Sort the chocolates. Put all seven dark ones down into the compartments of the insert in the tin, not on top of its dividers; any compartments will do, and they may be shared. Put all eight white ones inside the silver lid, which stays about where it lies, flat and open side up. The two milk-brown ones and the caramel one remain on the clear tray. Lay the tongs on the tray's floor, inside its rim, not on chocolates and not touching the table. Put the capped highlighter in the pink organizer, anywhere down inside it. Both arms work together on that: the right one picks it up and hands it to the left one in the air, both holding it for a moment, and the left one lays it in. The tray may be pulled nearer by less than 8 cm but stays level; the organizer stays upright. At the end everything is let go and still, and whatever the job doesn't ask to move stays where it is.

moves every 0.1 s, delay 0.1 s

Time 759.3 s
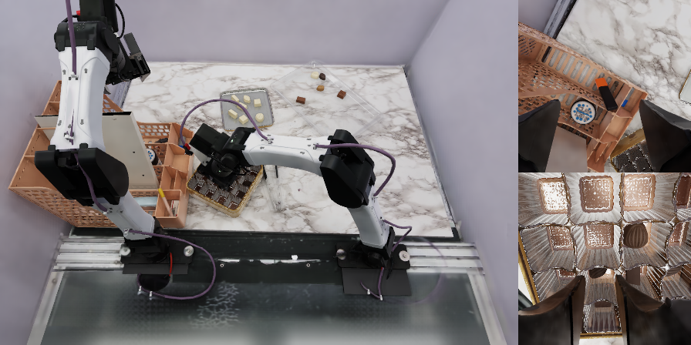C561 R475697353460589521549502587031 L410642400469577556588500548086

R528445545511507516500
R539463561512510514500
R546483570512510511505
R545493571511509509505
R542492569512507509506
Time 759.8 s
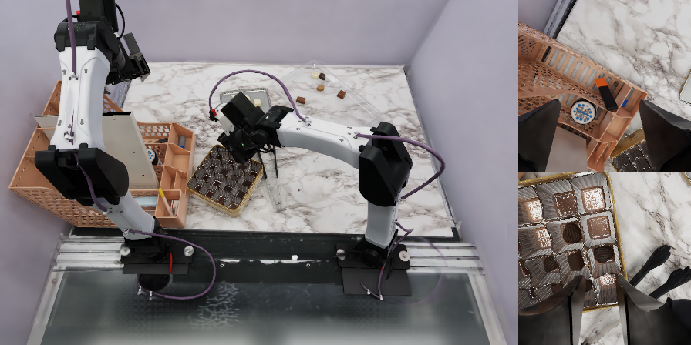C561 R490685372454581536562500578033 L410642400469577556588500548086

R539486568514506510500
R538481568515506511500
R537479569516506511500
R538481570516506511500
R538484570516506510500
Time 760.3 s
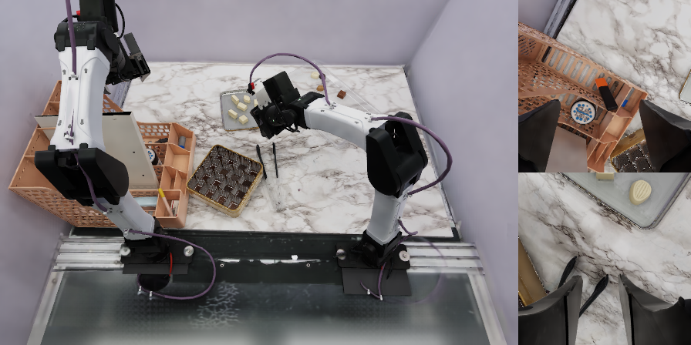C561 R511686399456573552575498566037 L410642400469577556588500548086

R539491569515506509500
R538498569513506508500
R537503570512506507505
R537499572513506508505
R535490576516507508500
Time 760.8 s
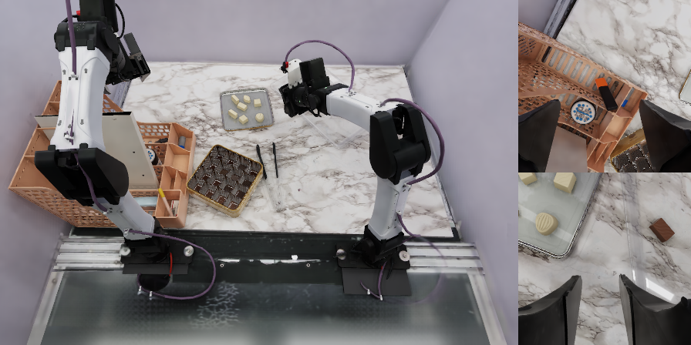C561 R531690424461564566585498553040 L410642400469577556588500548086

R535484578518507509500
R535483577518507508500
R534485574517507508500
R533487569516506507500
R531488565515506507500
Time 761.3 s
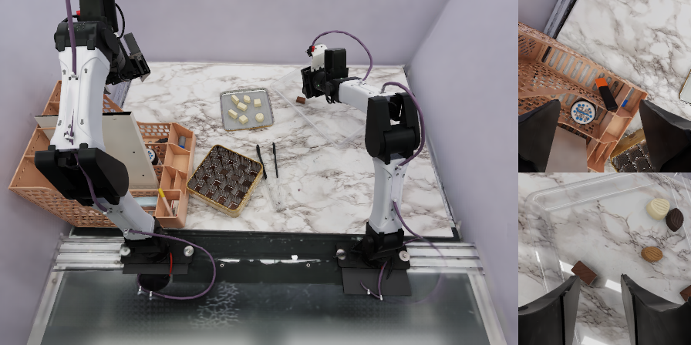C561 R550693450468552579592498539041 L410642400469577556588500548086

R528487560514506507500
R527487556513506507500
R522486548511505506500
R519486541510504506500
R512485530509502505500
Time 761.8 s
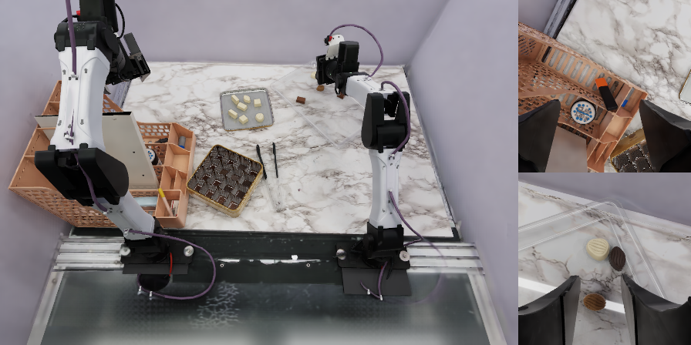C561 R564696470475542587596499528041 L410642400469577556588500548086

R506486521507501504500
R501486513505500503500
R497485509505499502500
R496485506504499502500
R497488504504498501500
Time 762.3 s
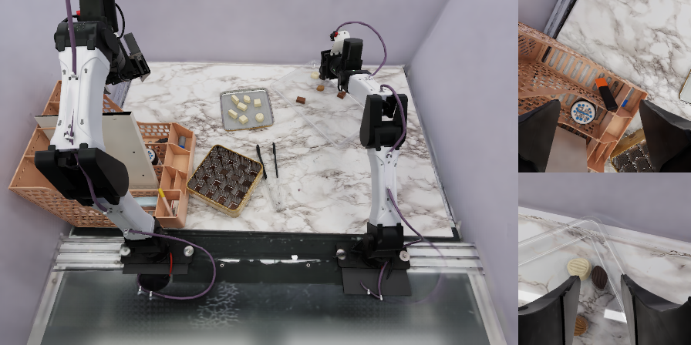C561 R567695476477538589597500525042 L410642400469577556588500548086

R497488504504498501500
R496488504504498501500
R497488504504499501500
R498489504503499501500
R499491503
R499494502
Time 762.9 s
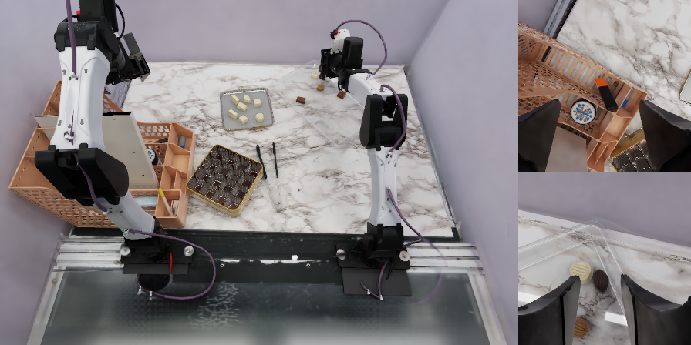C561 R566693477475536590596501526042 L410642400469577556588500548086

hold
hold
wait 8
R501510500499500500493
R502518500497500500493
R502526499496500500489
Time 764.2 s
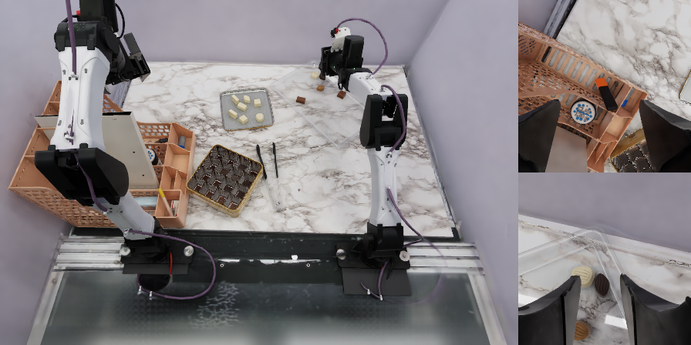C561 R566692478475535590596501527038 L410642400469577556588500548086

R502532499495500500494
R502529498495500500500
R501524498496500500500
R500518499497500500500
R500515499497500500500
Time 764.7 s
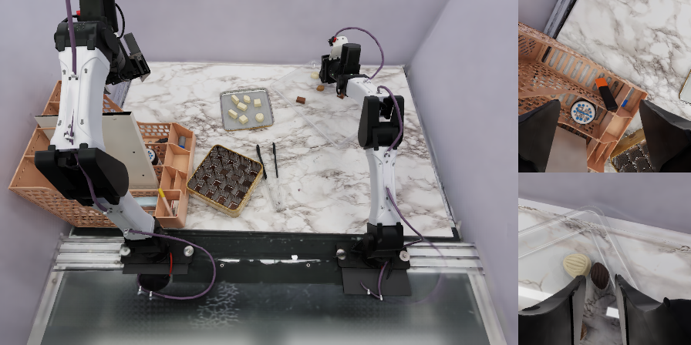C561 R567702477475540588596502526030 L410642400469577556588500548086

R500511499
R500507500
R500502500
hold
hold
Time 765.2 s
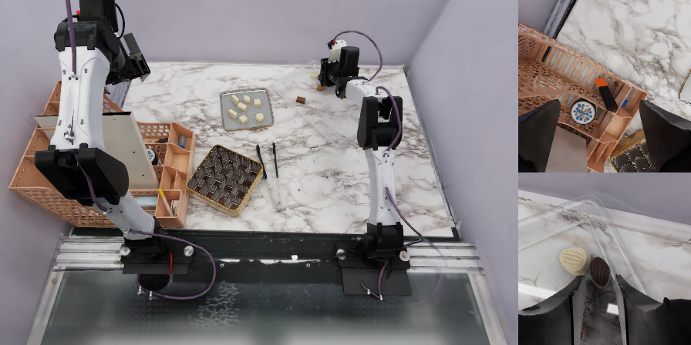C561 R567705476475541588596503526030 L410642400469577556588500548086

R499500501
R498500502
R498501502
R498504501
R497506499
R497507499
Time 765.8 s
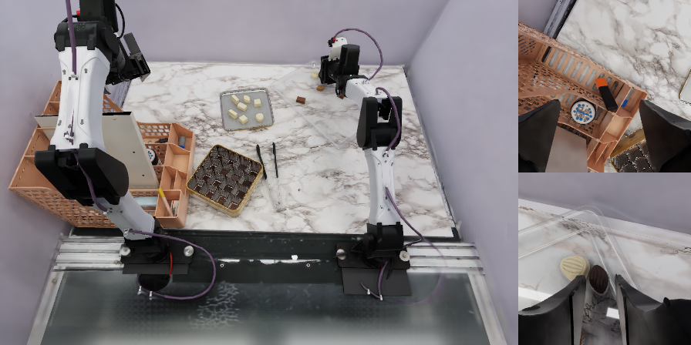C561 R567704478475539589596502526030 L410642400469577556588500548086

R496507499
R497507499
R497507499
R497507499
R497507499
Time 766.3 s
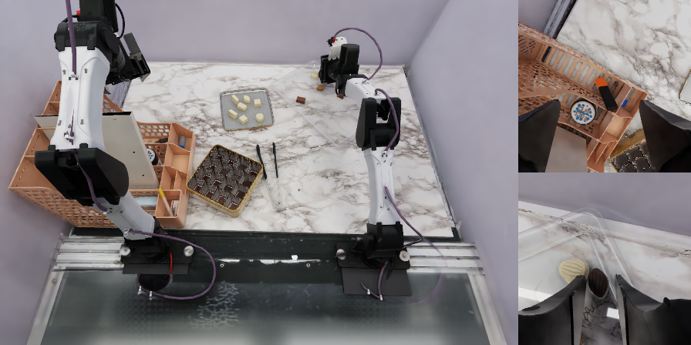C561 R567704479475539588596502526030 L410642400469577556588500548086

R498506498
R499507497
R499507496
R499506497
R499505497
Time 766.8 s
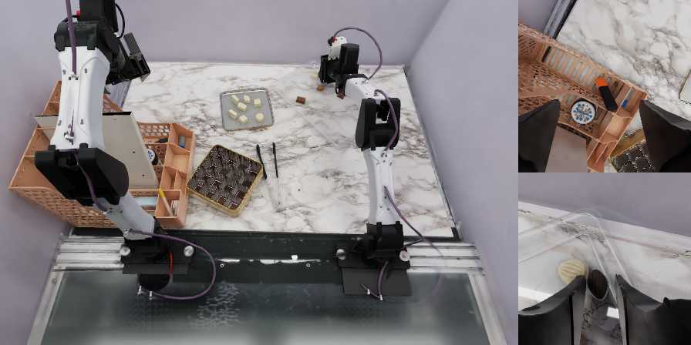C561 R567704480475540588596503526030 L410642400469577556588500548086

R499505498
R499503498
R498502499
R498501499
R498501500
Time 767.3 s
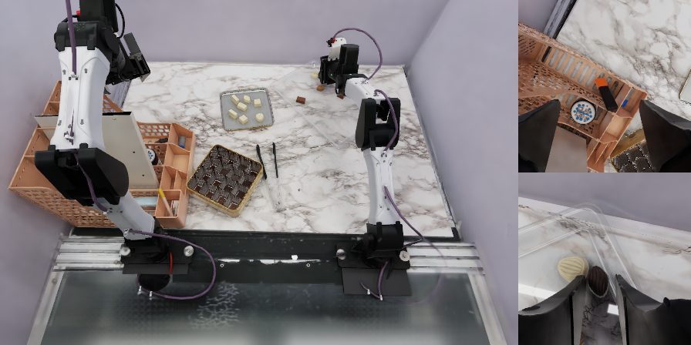C561 R567705479475542587596503526030 L410642400469577556588500548086

hold
hold
hold
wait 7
R501499500501500500470
R501499500500500500470
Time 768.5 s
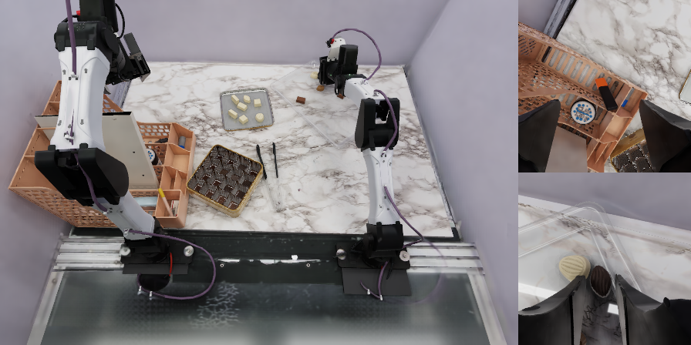C561 R566706479475542587596503526025 L410642400469577556588500548086

R501499500500500500480
R501499500501500500480
R501499500501500500480
R500482501503500500490
R500465502506500500490
R497448500508499500490
R493431497510498500490
R483429485509496499490
R472433474507494498490
R461447461504491497490
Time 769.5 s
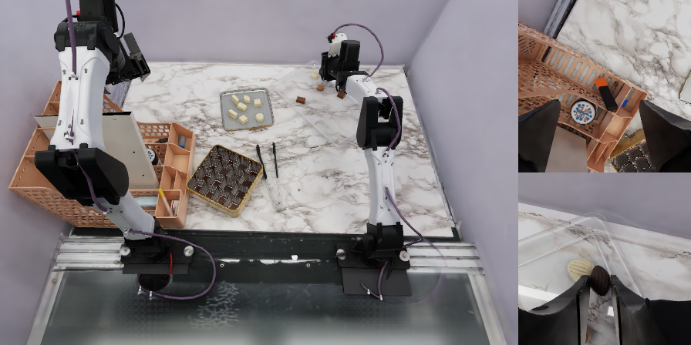C561 R565698477474540588596503527021 L410642400469577556588500548086

R454460456502489496490
R451470450500488494490
R450473447499488493490
R449473442499487492490
R449472439498487492490
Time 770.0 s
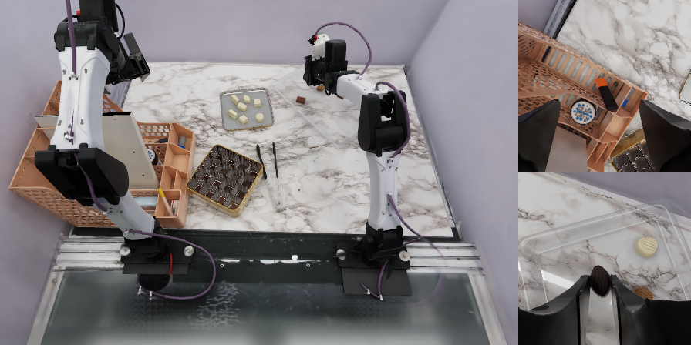C561 R545691460464545581592502540021 L410642400469577556588500548086

R449474436497487492490
R451478435496487492490
R452485434495487491490
R454490433493488491490
R454493432493488490490
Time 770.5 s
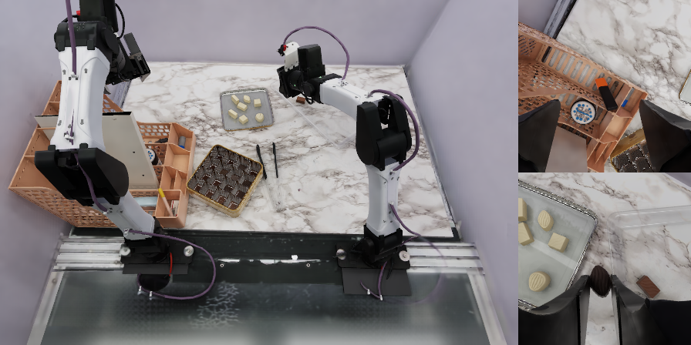C561 R521684437453553571583499556021 L410642400469577556588500548086

R455495431492488490490
R456496430492488490490
R458497431492488491490
R459497432492489491490
R458495433493489492490
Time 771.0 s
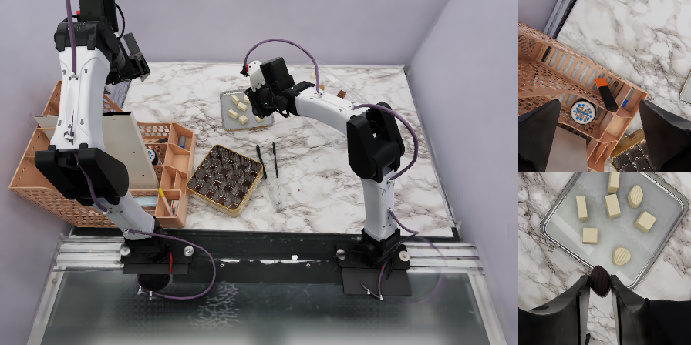C561 R498686413447564555570497571021 L410642400469577556588500548086

R457492435493490493490
R454488437494490494490
R453491439493490494490
R454501439492491492490
R460515442490492491490
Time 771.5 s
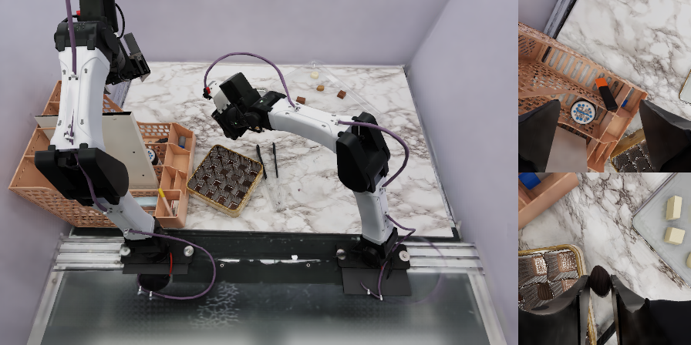C561 R475682389442571541556499583021 L410642400469577556588500548086

R466524444490492489490
R483529462492496491490
R495530480495499493490
R505526495497501495490
R507523501499502497490
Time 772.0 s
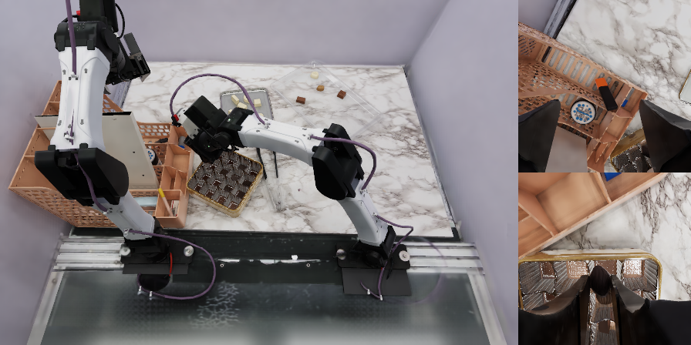C561 R461689371443578528547503588021 L410642400469577556588500548086

R507520503499502497490
R506516503
R505510504
R504507504
R505507504
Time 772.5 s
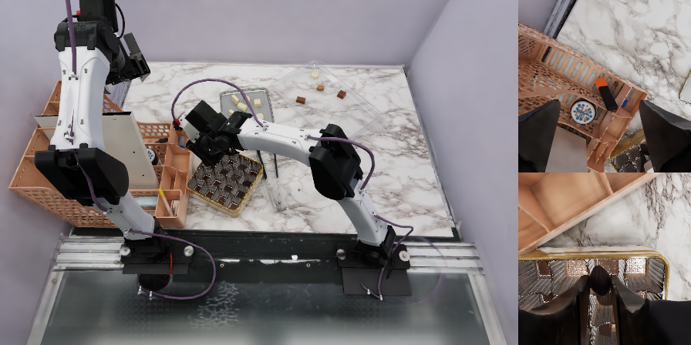C561 R462693371445579527547503588021 L410642400469577556588500548086

R505507504
R505507504
R504505503
R502502502
hold
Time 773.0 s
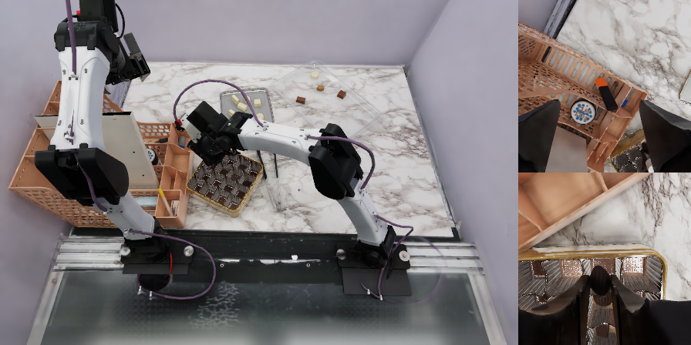C561 R463694372446579528548502587021 L410642400469577556588500548086

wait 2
R500505502
R500510504500499500490
R500509504
R501507503
R500501502
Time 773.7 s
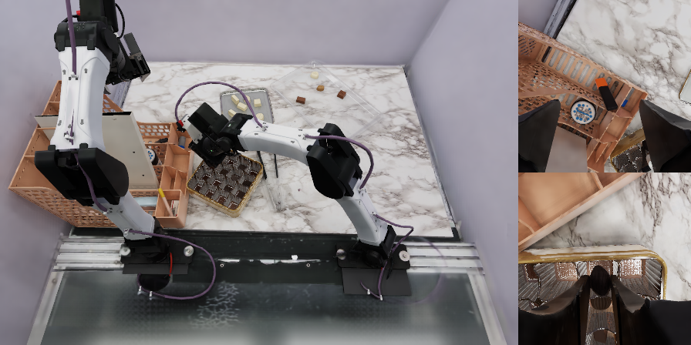C561 R463697372447580528549502587021 L410642400469577556588500548086

R498498500
R498497500
R498497499
R499497499500498501514
R499497499500498501509
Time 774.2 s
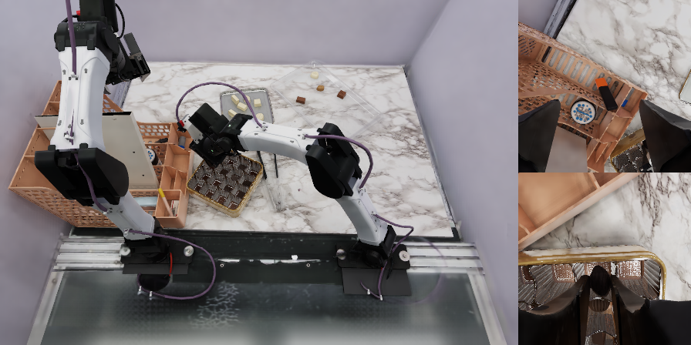C561 R463697373447580528549502587021 L410642400469577556588500548086

R499498499500498501508
R500498500
hold
hold
hold
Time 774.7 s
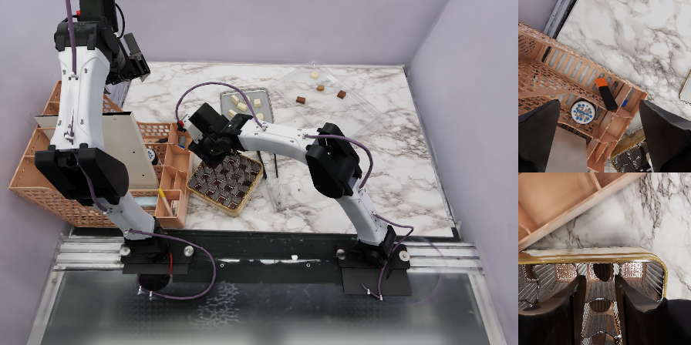C561 R463697373446579528548502588029 L410642400469577556588500548086

R500480501502500503500
R499463501504500506500
R509449513507503510500
R518437525509506513500
R534445546511511513505
R542458563511514512505
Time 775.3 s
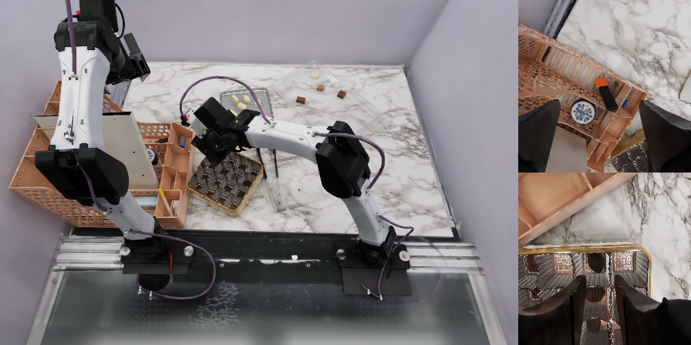C561 R467689376443576532550502586029 L410642400469577556588500548086

R549478570510516510508
R550491570509516507500
R549493567509515507506
R546486566511515508500
R545481568512515509505
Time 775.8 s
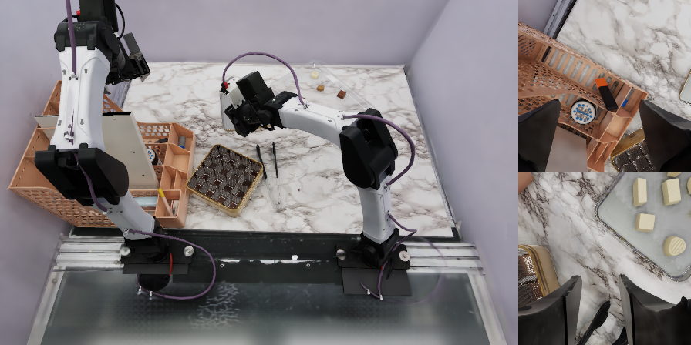C561 R488687399447569549567499574038 L410642400469577556588500548086

R544480568513514510500
R545481569513514509505
R546488569512514509500
R545496568510514507500
R544504569509514507500
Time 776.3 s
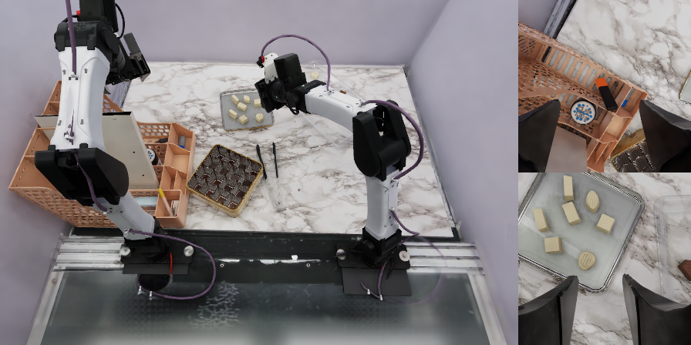C561 R512684426455557569583497556045 L410642400469577556588500548086

R544507571509515507500
R543501573511515508500
R543495574512515508500
R543492575512515509500
R541493571511515509500
